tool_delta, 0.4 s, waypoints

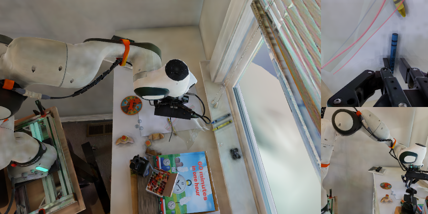R 55 831 445, 1 98 20, -99 -2 14, 22. Camera 850, 1 89 46, 100 -1 0

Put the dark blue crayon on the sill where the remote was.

R503499503502499500501
